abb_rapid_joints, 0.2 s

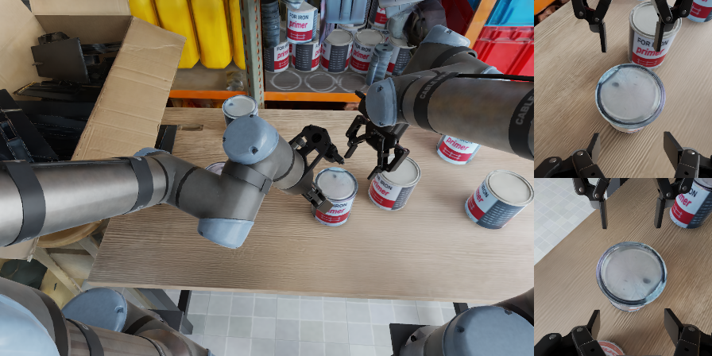R joints -70 -94 -119 -67 118 -111, 395 -163 132, -30 40 -87, 79 61 0, 76. L joints -114 -83 -141 -20 76 25, 318 -58 133, 30 -39 -87, -79 -61 0, 75. Camera -109 4 754, 60 6 -80, 6 -100 -3
T_ROB_R: MoveAbsJ [-69.9,-94.0,-118.7,-67.2,118.3,-110.5], vmax, fine, tool0;
T_ROB_R: g_MoveTo 75.7;
T_ROB_L: MoveAbsJ [-114.2,-82.9,-140.8,-19.7,76.5,24.6], vmax, fine, tool0;
T_ROB_L: g_MoveTo 75.2;

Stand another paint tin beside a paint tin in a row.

T_ROB_R: MoveAbsJ [-70.2,-93.9,-118.5,-67.4,118.3,-110.5], vmax, fine, tool0;
T_ROB_R: g_MoveTo 75.6;
T_ROB_L: MoveAbsJ [-114.2,-82.9,-140.6,-19.9,76.3,24.7], vmax, fine, tool0;
T_ROB_L: g_MoveTo 75.6;
